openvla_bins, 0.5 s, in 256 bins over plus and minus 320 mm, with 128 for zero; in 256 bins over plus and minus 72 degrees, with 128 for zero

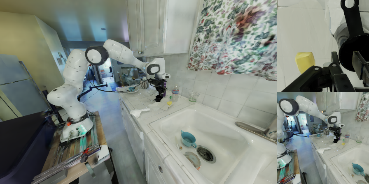R 225 24 779, 16 89 43, -49 -31 82, 26. Camera 656, -6 -92 -39

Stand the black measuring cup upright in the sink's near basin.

128 128 128 128 128 129 75
